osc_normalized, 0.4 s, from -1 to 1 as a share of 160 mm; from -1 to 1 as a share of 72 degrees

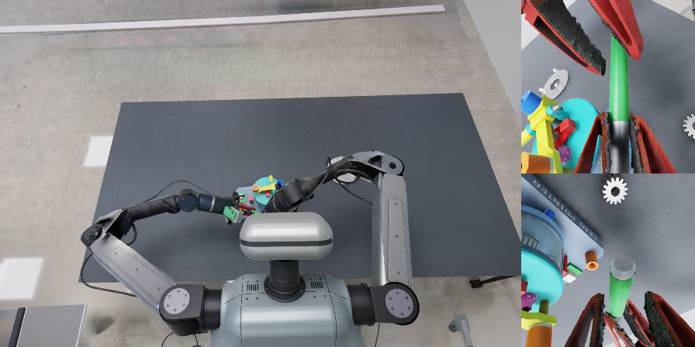R 285 43 222, 1 37 -93, -82 53 21, 24. L 311 87 201, -8 -89 -44, -78 34 -53, 13. Camera 23 44 1189, 40 1 -92, -3 -100 -2

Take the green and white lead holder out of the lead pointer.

[0.011, -0.097, 0.192, 0.000, -0.004, 0.000, 0.46, 0.002, -0.001, -0.003, -0.001, 0.001, -0.001, 1.00]
